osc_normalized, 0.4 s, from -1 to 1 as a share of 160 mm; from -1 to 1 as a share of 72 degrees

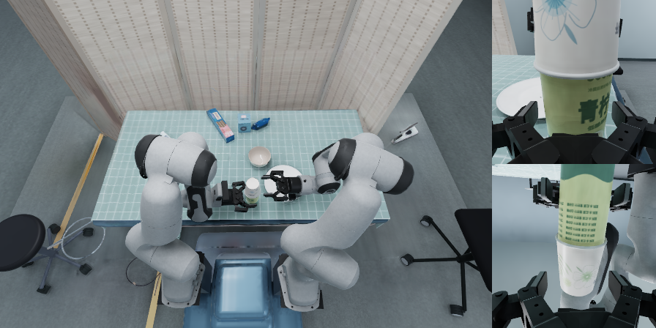R 316 -94 175, -13 98 17, -99 -12 -7, 70. L 308 -49 81, 15 -97 -18, -99 -15 0, 85. Camera -170 -20 1188, 51 1 -86, 3 -100 0

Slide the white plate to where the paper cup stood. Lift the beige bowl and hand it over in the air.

[0.055, -0.192, -0.072, -0.047, -0.116, -0.037, 0.40, -0.039, 0.264, 0.059, 0.000, 0.000, 0.000, -1.00]
